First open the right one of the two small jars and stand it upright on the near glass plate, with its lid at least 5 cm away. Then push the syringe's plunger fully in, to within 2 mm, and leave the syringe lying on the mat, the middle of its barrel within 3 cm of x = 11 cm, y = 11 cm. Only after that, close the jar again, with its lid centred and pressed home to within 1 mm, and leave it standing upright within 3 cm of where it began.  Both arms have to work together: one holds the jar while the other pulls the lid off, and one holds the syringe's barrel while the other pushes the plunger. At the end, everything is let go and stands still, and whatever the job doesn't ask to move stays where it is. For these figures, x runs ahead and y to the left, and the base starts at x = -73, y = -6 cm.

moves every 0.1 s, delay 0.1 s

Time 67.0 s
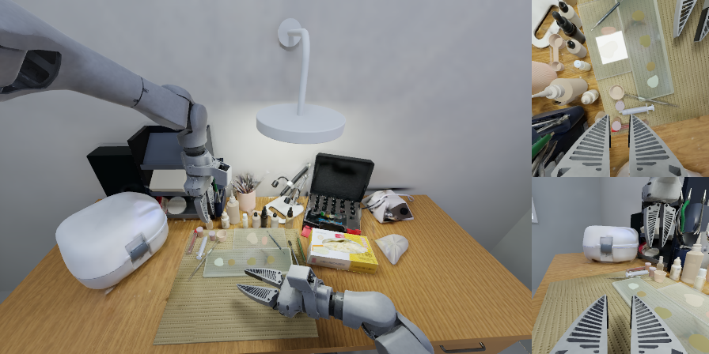C533 R483650340411525538538496592039e572602225 L449629384498600501479501402032e428494317 E500533

done
